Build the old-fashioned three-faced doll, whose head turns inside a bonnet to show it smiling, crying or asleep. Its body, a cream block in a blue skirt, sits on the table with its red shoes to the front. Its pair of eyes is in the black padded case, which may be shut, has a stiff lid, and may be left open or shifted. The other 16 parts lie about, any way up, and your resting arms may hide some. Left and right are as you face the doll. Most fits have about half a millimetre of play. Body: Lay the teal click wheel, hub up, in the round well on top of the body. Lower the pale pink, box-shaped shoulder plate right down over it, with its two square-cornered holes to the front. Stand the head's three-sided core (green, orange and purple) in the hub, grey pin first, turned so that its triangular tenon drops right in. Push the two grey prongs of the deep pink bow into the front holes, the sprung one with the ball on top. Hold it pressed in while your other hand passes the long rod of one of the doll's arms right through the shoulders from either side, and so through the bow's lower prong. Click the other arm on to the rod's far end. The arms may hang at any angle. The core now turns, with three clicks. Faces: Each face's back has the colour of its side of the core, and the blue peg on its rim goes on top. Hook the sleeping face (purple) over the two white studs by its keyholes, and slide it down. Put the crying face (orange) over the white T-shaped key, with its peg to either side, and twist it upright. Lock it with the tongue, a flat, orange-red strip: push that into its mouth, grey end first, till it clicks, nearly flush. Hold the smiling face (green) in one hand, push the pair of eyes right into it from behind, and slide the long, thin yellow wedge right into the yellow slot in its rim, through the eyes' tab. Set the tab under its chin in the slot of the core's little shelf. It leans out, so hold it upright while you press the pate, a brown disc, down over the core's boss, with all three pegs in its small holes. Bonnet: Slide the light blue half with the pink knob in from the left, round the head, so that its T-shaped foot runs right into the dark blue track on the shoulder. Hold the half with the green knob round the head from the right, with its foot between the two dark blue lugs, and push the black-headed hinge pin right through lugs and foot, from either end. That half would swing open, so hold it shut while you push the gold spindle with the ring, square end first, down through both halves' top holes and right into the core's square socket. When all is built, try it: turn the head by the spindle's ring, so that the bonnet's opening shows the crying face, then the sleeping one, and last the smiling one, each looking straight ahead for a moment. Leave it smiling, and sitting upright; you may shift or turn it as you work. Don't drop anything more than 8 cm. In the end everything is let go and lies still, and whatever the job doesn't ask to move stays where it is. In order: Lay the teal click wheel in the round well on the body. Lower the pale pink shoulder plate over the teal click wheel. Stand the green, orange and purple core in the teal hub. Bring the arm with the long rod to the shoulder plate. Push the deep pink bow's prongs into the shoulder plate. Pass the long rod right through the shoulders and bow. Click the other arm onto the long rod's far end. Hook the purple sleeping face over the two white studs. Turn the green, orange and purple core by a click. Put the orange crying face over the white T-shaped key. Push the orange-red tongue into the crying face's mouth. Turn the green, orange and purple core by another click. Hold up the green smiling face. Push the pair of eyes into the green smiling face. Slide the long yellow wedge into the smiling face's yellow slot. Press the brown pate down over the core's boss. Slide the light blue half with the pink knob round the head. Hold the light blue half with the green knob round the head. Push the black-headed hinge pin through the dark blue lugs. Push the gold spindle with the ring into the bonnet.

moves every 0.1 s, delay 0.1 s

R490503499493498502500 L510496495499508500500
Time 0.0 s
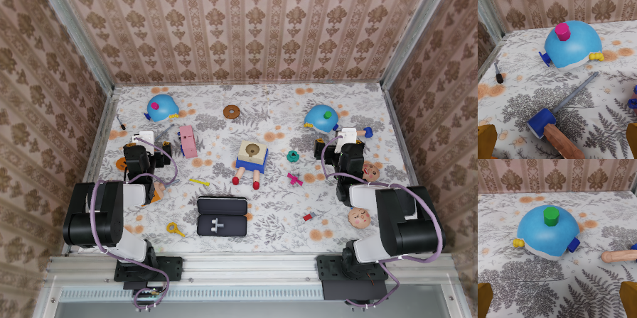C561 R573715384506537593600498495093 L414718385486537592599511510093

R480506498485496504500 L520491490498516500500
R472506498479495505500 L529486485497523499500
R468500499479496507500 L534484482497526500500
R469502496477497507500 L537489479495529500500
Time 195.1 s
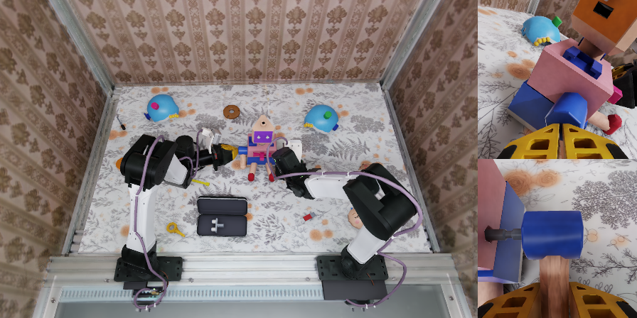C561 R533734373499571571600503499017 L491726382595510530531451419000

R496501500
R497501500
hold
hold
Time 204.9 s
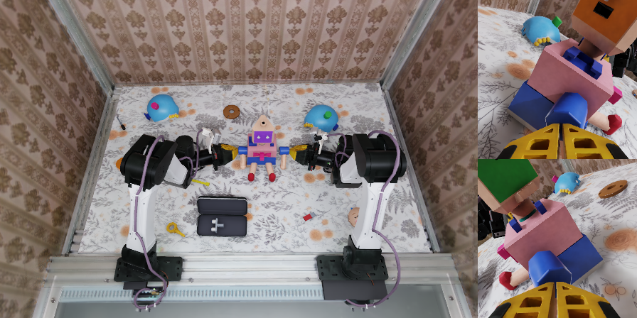C561 R535727381406510532532551580000 L491726382595510530531451419000

R487500498 L503499497
R487499497 L503499497
R489499497501498500500 L503499497
R491499497 L503499497
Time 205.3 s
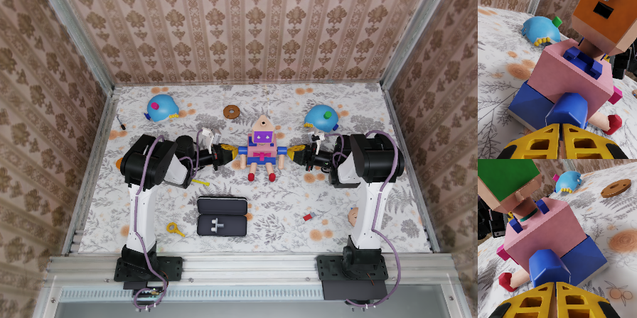C561 R533727380406510531532550580000 L491726382595510530531451419000

R492499498 L503499497
R492499498 L503499497
R492499498 L503499497
R492499498 L503499497
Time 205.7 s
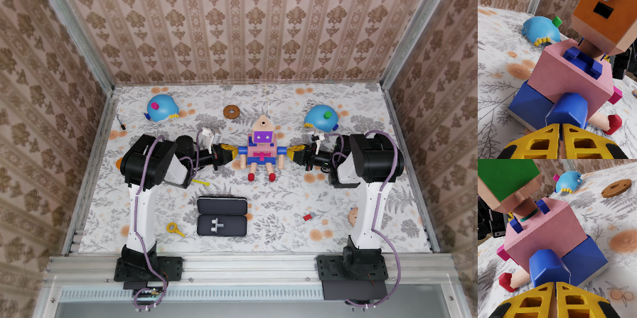C561 R533727380405510531532550580000 L491726382595510530531451419000

R493499498 L503499497
R496500499 L503499497
R497500499 L503499497
R497500499 L503499497
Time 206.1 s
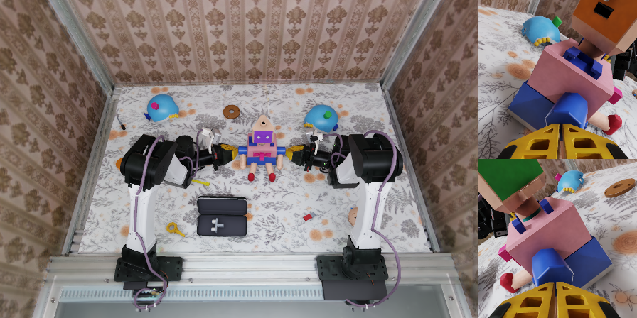C561 R532727380405510530531550581000 L491726382595510530531451419000

R497500500 L503499497
R497500500 L503499497
R497500500 L503499497
R497500499 L503499497
R497500500 L503499497
R497500499 L503499497
R497500499 L503499497
R498500500500500500500 L501500499500501500500
R498500502500501499500 L499500501500499500500
R506500502 L492500501
R514500502 L485500501
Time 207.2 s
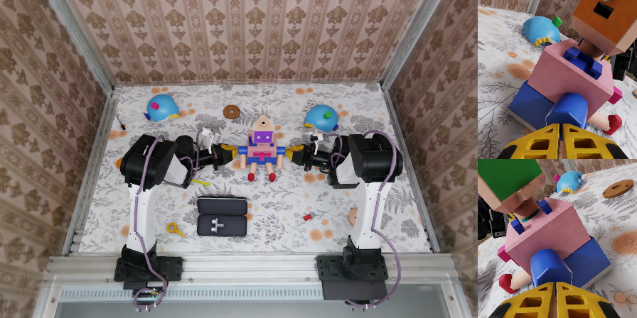C561 R532727380406510531532550581000 L491726382595510530531451419000

R525499497499501499500 L475499498
R535498492 L465498494
R541496484498507496500 L461487488505499505500
R543491478499513493500 L458477484509496509500
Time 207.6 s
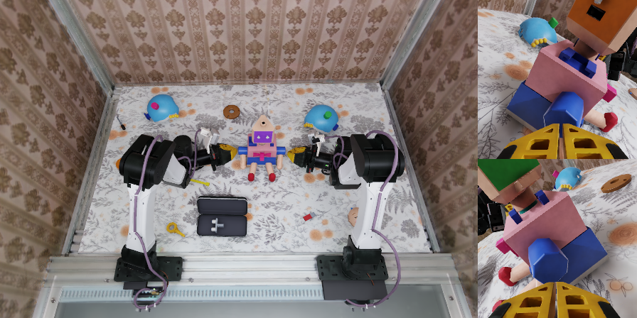C561 R536729379406512532533551579000 L489725381596509528529452417000

R532487481501512493500 L467477484509497510500
R530489484501514490500 L471480482509497512500
R532495485498517488500 L471492480506495515500
R532498486497517489500 L471502481501494515500
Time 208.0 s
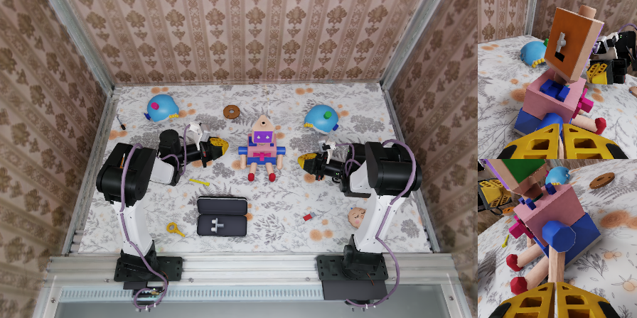C561 R543726371411518541544548575000 L483709378595509531532471410000

R534498485496517487500 L470498482503493515500
R535501483494518485500 L468499483503492516500
R532502482494516486500 L468506485500491515500
R532503479493515485500 L468503484501491516500
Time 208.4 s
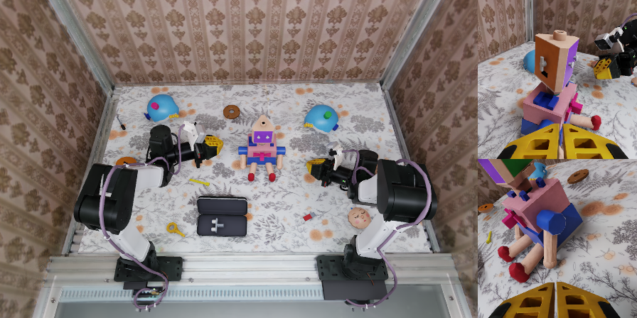C561 R549724366420529553560542568000 L480698372594512533534489407000

R533507476490515484500 L468504483501490517500
R531508476489514486500 L470508485500490516500
R533508472487513484500 L474515491497491512500
R535511466484513483500 L478527497492492509500
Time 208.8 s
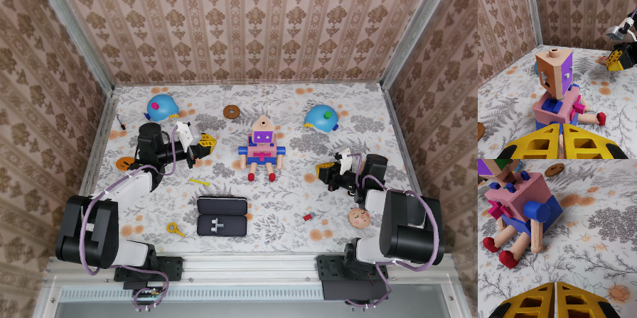C561 R556722362431540561572535560000 L476689368591516538538504408000

R538510460481513480500 L480532501489493507500
R539506458481512479500 L481528502490493506500
R538505457478509479500 L482524502491493505500
R538505455477507479500 L483523502492493504500
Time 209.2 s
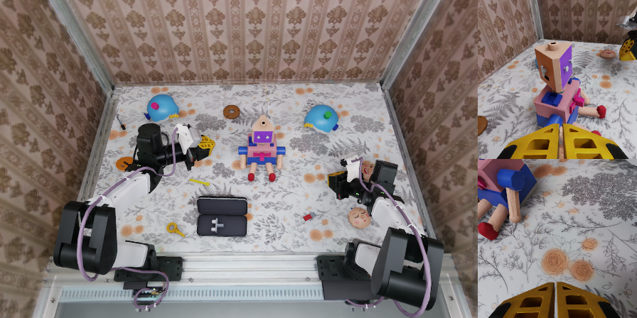C561 R566723353450560562585525546000 L474690367589521540539505408000

R535505453475504480500 L486520501493495503500
R533505451474501481500 L492516497494497502500
R530503452474499481500 L496512496495499502500
R529503452473498482500 L499507497497500501500
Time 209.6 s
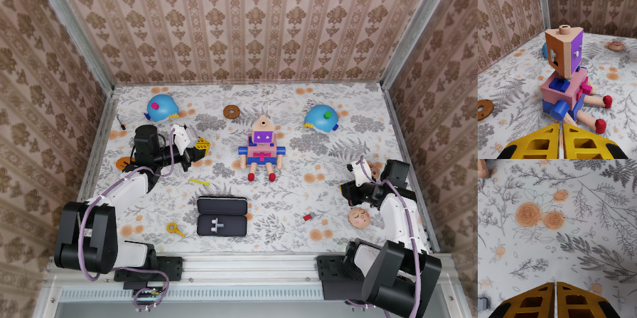C561 R576724344467580550591514538000 L471694368587525543544502410000

R525505454473497483540 L500502498
R523506456473497484540
R517504464479498489540
R515503467480498489540
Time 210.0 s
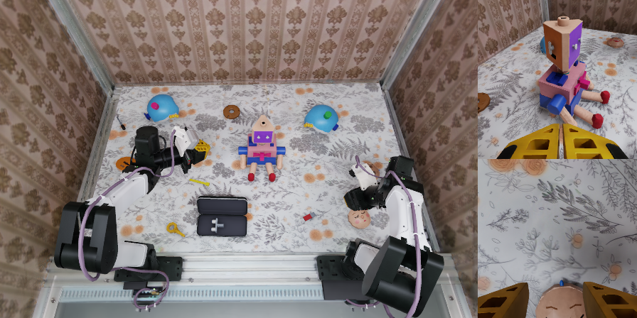C561 R583726336481593531592505540042 L470696367586527542544500410000

R513502471482498490540
R512501474483497490527
R509498478487498493510
R508497479488499494500
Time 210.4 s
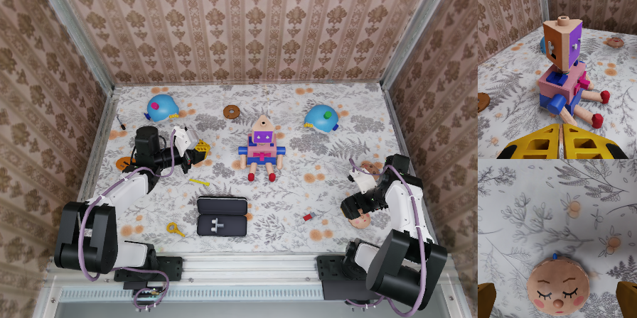C561 R587728331491598517591501542089 L470696367586527542544500410000

R508496480488499494500
R508497480488498494500
R508497479487498494500
R508497478487498494500
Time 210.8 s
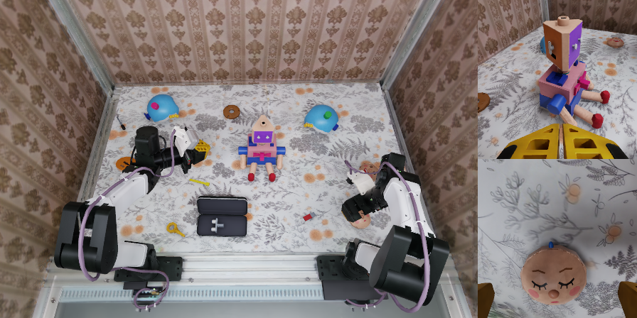C561 R588729329496599511589499545091 L470696367586527542544500410000

R507496481489499496500
R505494483492500498500
R504493485494501499500
R503492486494501500500
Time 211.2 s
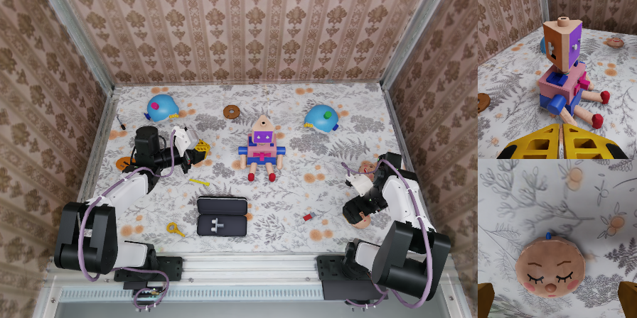C561 R590730328501600504588497547091 L470696367586527543544501410000

R502492486495501500500
R501492486495501501500
R501494486495501501500
R500495488496501501500
